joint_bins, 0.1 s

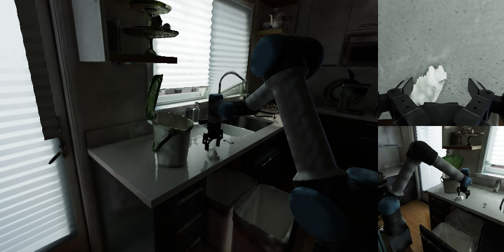R joints -201 -55 90 -126 -90 -24, 670 -112 39, 0 0 -100, 6 -100 0, 85. Camera -34 624 479, 75 -59 -30, -62 -79 3

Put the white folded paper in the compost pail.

128 127 128 129 128 128 255
